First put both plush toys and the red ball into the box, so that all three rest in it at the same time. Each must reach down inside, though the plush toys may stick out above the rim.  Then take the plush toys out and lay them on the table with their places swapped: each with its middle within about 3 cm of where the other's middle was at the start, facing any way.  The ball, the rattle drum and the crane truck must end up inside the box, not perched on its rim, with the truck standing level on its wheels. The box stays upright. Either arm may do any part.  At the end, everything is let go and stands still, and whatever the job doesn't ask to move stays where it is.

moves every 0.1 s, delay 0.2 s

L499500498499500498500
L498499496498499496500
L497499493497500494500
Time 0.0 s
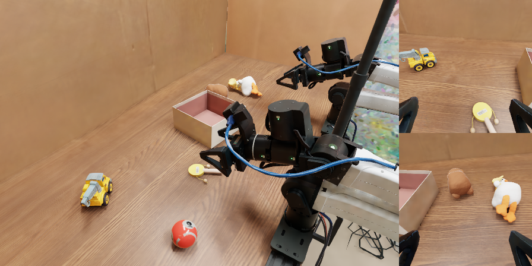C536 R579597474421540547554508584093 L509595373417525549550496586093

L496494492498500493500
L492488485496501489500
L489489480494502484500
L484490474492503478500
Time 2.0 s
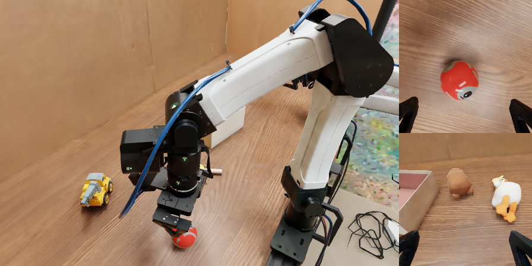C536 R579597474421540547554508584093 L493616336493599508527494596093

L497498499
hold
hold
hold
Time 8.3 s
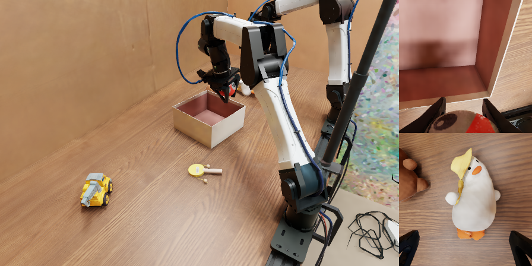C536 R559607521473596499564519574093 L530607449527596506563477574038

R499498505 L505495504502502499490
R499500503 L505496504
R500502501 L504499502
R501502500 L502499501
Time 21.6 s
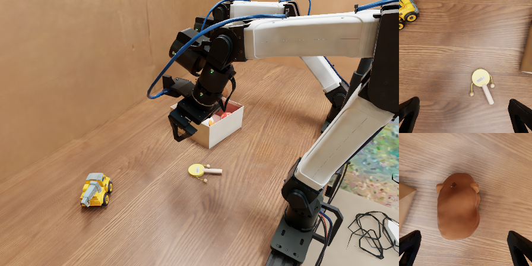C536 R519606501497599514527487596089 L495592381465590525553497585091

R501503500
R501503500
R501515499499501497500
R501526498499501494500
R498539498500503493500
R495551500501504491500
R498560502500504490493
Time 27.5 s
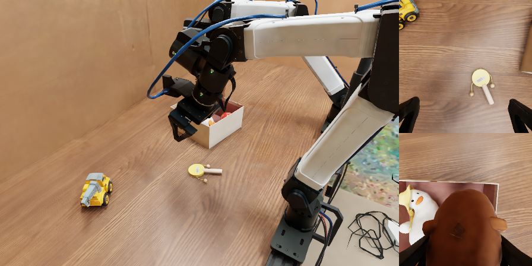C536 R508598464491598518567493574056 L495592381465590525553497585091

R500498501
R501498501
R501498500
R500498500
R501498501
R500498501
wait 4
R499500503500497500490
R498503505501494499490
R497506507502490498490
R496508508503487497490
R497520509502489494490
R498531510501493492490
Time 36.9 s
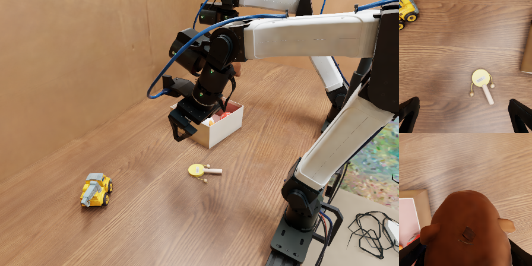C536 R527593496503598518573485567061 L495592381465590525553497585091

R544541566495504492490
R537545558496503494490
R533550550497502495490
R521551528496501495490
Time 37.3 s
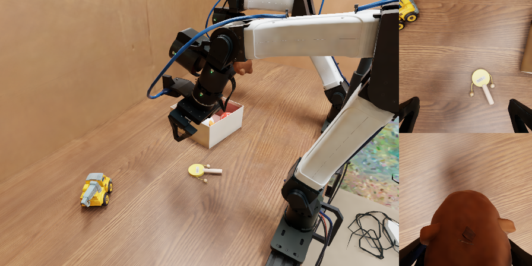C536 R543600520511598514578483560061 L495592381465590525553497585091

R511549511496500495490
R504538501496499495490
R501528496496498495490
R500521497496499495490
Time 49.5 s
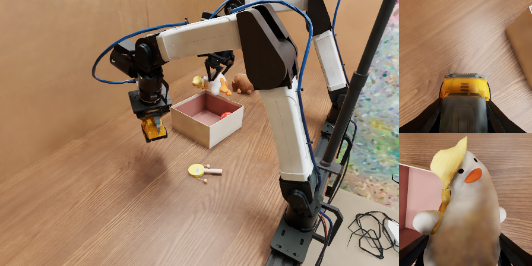C536 R517598476480598496550514586061 L470600412485589543591496540042

R509539542499492504490 L541465556500469503490
R508553524498492502490 L537460559502468505490
R504545509497493501490 L529478552502470505490
R501531502497494502490 L523496544503472505490
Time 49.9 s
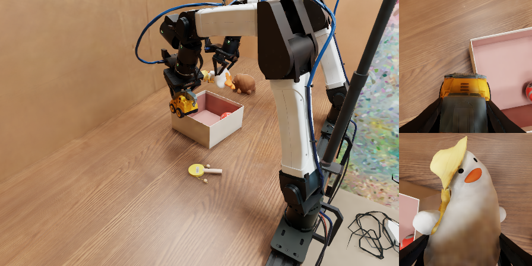C536 R523605496476597497548514587061 L489593434478591536581496559042

R497514501498496503490 L510513525502476504490
R497505502498497503490 L499519512502480504490
R497501502498498503490 L493509504502486505490
R497500503498499503490 L494504497500491504490
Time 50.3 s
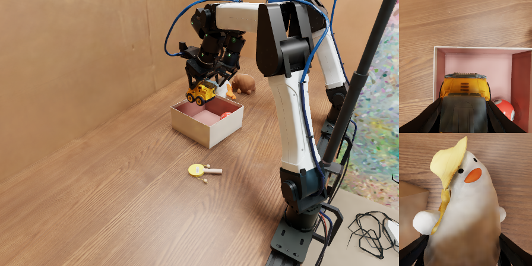C536 R524615496477597495544515589061 L500594449470590531567497574042

R497500503498499503490 L494501496499494503490
R497499503499499503490 L496500497499497503490
R498499503 L496500498499498503490
R499500502 L497500498499498503490
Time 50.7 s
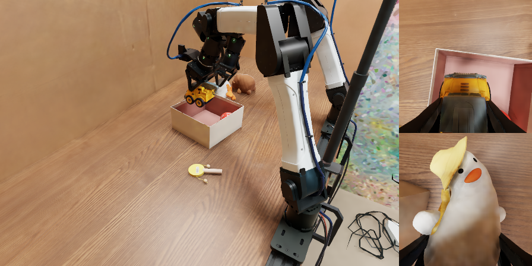C536 R524615496475597495543516589061 L498596450466589529560497580042

L498500498
hold
hold
hold
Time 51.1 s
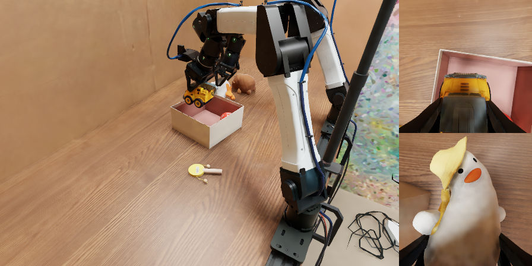C536 R524615497474596494542517589060 L497596449464589528559499581042

hold
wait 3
R498508500500502499490 L498509501
R495516500500505498490 L497520502
R496522499500504498490 L498531500
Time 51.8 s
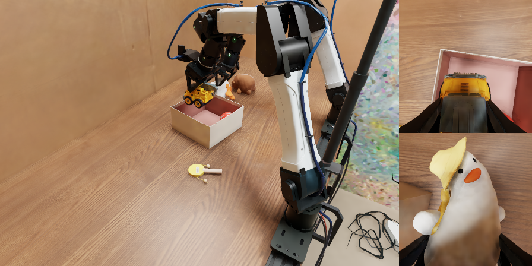C536 R523615497473596494542517589060 L497597449463589528559499581042

R500525498500504497490 L499538498
R502522498500503497490 L500542496
R501519499501502498490 L500545495
R501512499 L500541496498501498490
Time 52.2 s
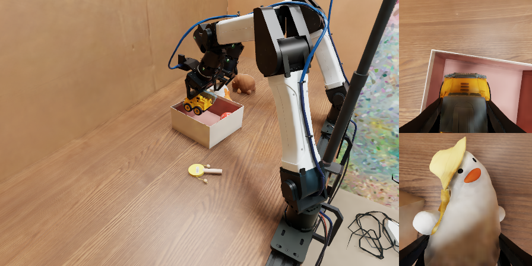C536 R522621498473596494544518588060 L497606450462588530559498581042

R502507499 L500537496497501498490
R501504499 L499530496498501498490
R501504499 L499526497
R501504499501501497504 L500519497498501498516
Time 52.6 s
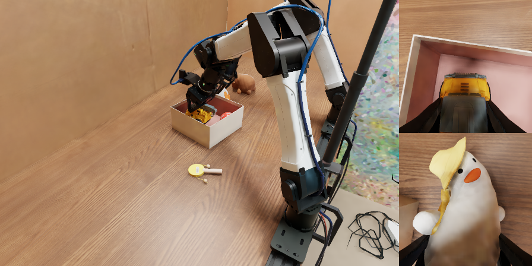C536 R522624498473596494545518588060 L497618450462588529559498581042

R501504498 L500513498498501498516
R500503498500501498518 L499507499499501499515
R500503498500500498517 L499507499
R500502499500500499510 L498484500500500499507
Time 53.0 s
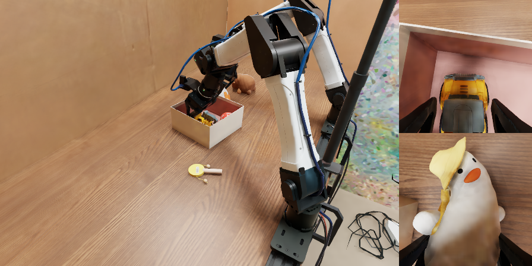C536 R522624498473596495545517587063 L497621450462588529558498581056

R499497500 L497462501502499500507
R497473504502500504507 L499441496504496500500
R495452506503501506507 L499422494507492502500
R503435507507503508505 L507432469507488501500
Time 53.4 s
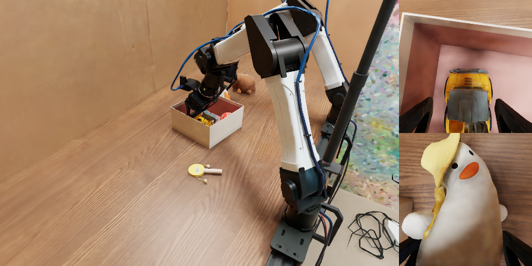C536 R523627497476597494546517587078 L498620447464590525558501581063

R512422509511505511500 L512447451507485502500
R528414509514507512500 L518470431505483501500
R543418507514508511500 L520488423503482499500
R551426506514509509506 L520497419502481499500
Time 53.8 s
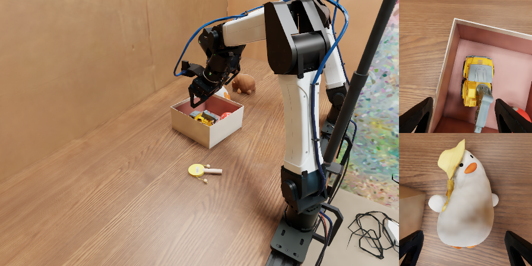C536 R526612497473596499548514587084 L503604436462589524550498586063

R555430508514510509506 L519497418502481499500
R552438508514509508505 L519497421502481500500
R549445507513508507500 L518498423502482500500
R538469507510507505500 L509512442502484500500
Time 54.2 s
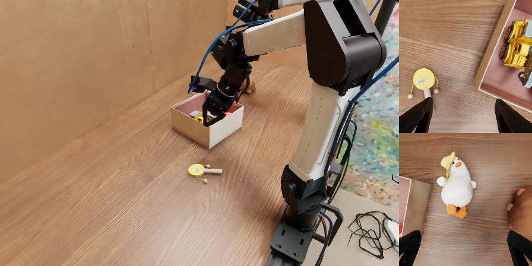C536 R540589497464592515553507584090 L511604409461591517535498594063

R530490507508505504500 L501524459502486500500
R519512507506504502500 L494532481500488499500
R513521506505503501500 L492533492498490498500
R509513504504502501500 L493520498499493499500
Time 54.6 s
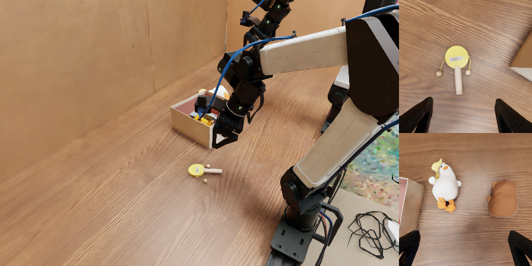C536 R551581498461588526559502581091 L514610391459591512520496598063

R508502503503501501500 L497512495498495499500
R505491504504501503500 L498502495499497500500
R504489504504501503500 L497500497
R504490503504501503500 L497500497
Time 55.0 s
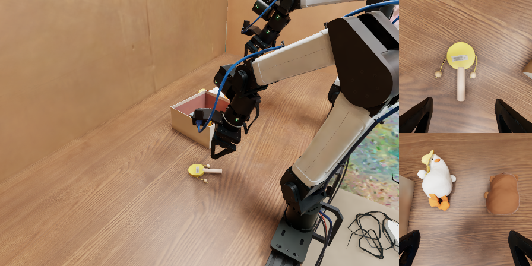C536 R553588499463589527560500580091 L513616391460591509515497599063

R504491503503501503500 L497500497
R503492503502500503500 L497500497
R502496502 L498500498
hold
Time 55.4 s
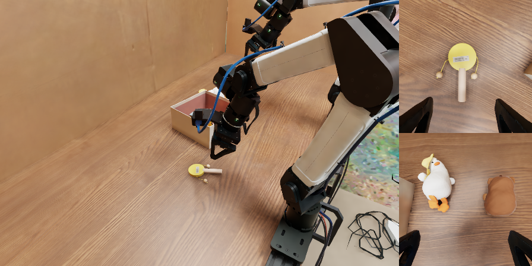C536 R553586499461587530561500580091 L513616390460591508514497599063

hold
hold
hold
hold
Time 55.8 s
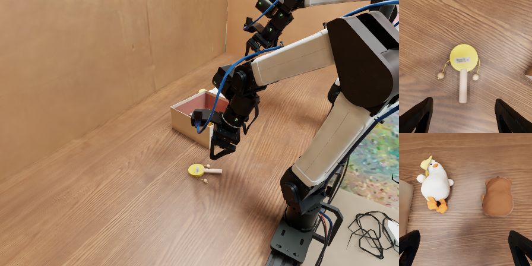C536 R554585500461587531561500579091 L512616390460591507513498599063

L501508500
L501517500
L503531497500501501500
L505540495
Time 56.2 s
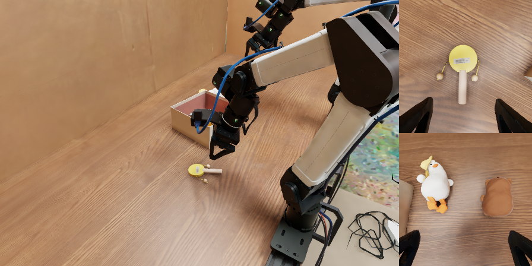C536 R554585500461587531561499579091 L512617390459591508513497599063

L506539494
L506535495497502500500
L504527497
L504523497
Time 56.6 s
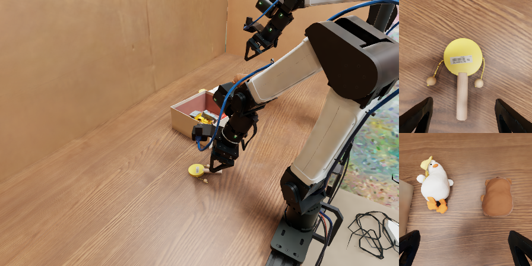C536 R554585500461587531561499579091 L512629390458590509513496599063

L503514498499501500485
L503507499499501499485
L502502500499501500480
L503502500499502500487
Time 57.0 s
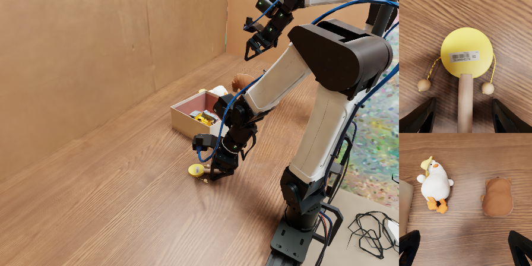C536 R554585500461587531561499580091 L512636389458590508513497599053

L503502500499502499482
L503503499499502499488
L503503499499501499469
L503503499499501499474
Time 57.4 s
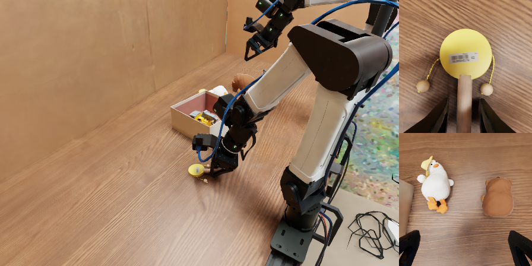C536 R554585500460587531561500580091 L512636389457590508512497599028

L504503498499501499487
L504503498499501499487
L501488502501501500487
L498473507503501501490
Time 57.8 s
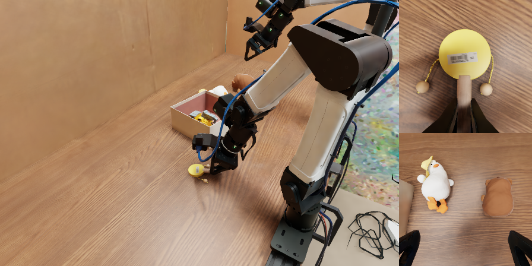C536 R554585500460587531561500580091 L512636389457590508513497599013

L497451508504501502490
L492431515508501504490
L488409521511501506490
L489400520511502506490
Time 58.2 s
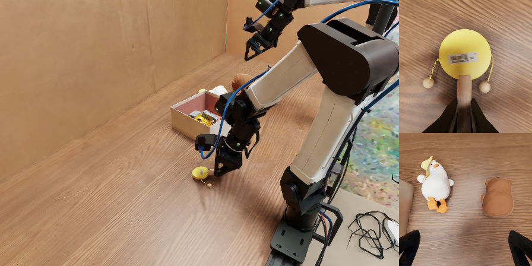C536 R554585500460587531561500580091 L515631385461592502513504599013

L491405528507512502490
L493413536504522498490
L496434559502530495490
L500454576501534493490
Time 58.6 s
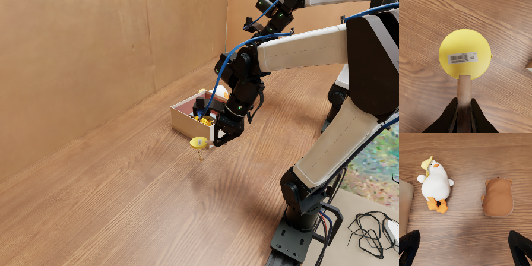C536 R554585500460587531561500580091 L514604388461592504518503598013

L504475589500536492490
L506484591499536491490
L506487590500535492490
L506487587501534492490
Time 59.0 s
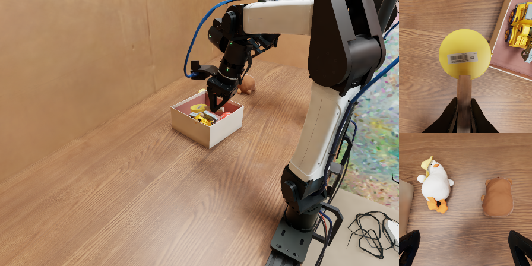C536 R554585500460587531561500580091 L513593410472596510549505587013

L505488578502530493490
L505488570503528493490
L505500560504525494490
L505511555505524495490
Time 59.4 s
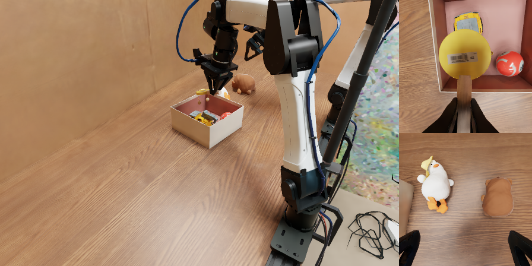C536 R554585500460587531561500580091 L515594436486598510574504567013

L506521537502522494490
L505526524500520493490
L504513514502514495490
L502498511505508497490
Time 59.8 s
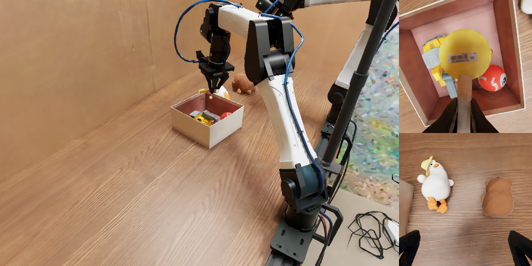C536 R554585500460587531561500580091 L515602450494599509587501549013

L501488508506504499490
L500487508506502499490
L500487508506501499490
L500487508506501499490
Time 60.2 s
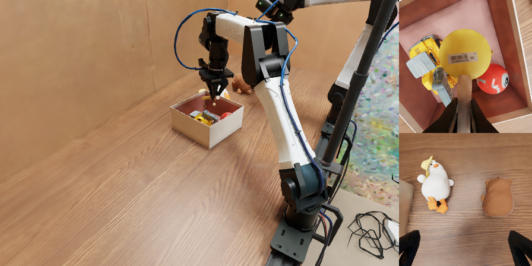C536 R554585500460587531561500580091 L517607451498600506591499541013

L499487508506501500490
L499489506505500500490
L499491504503500501490
L499492502
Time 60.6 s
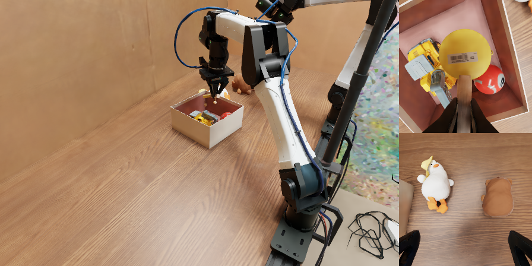C536 R554585500460587531561500580091 L517606452499600509592497540013

L499494501
L499497499
L500497499
L500497499
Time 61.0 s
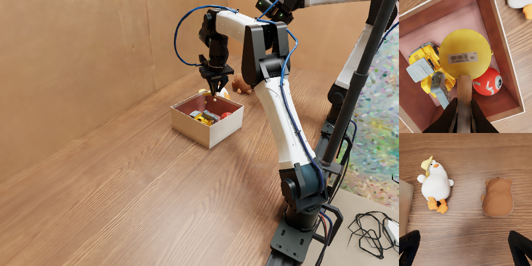C536 R554585500460587531561500580091 L517605453499599511592497540013

L499497499
L499497499
L499497499
L499497499
L500497499
L500497499
L500498499
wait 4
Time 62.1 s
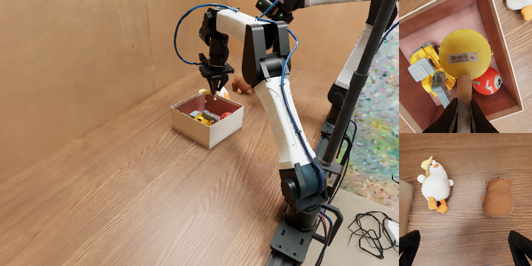C536 R554585500460587531561500580091 L517604453498599512592497540013

hold
L502500500502495501490
L503499500504489503490
L504505500505484503490
L507513500504482503490
L508528499501487501490
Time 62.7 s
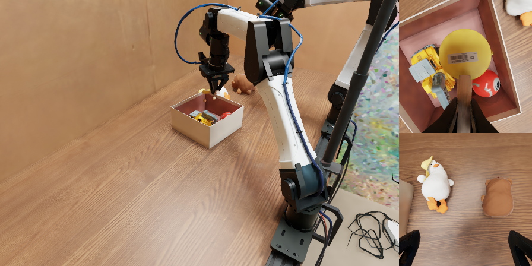C536 R554585500460587531561500580091 L517603454496599516590496544013

L506540496498491500490
L503552495495495499490
L501558494493497499490
L497547503495498500490
